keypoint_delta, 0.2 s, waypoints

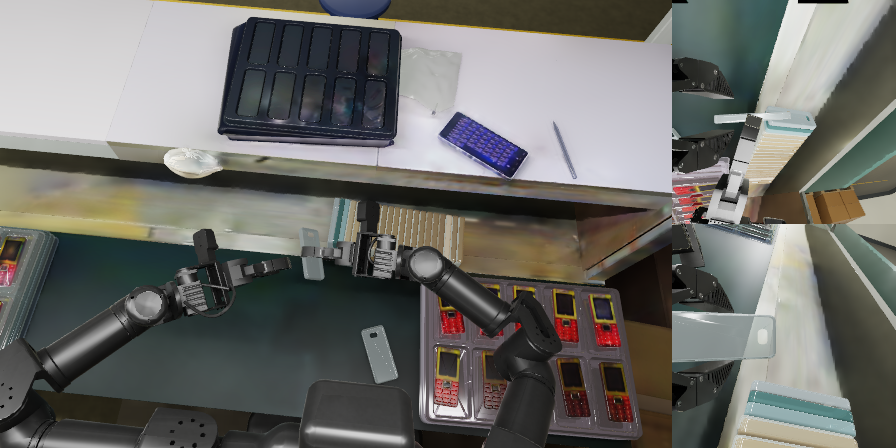R -37 1154 430, -68 69 27, 73 67 14, 60. L -113 1093 374, 65 66 38, 71 -70 2, 40. Camera 1245, 2 91 41, 100 -2 0

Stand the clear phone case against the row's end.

R488500498511502516485487500 L519519479495504501502497500
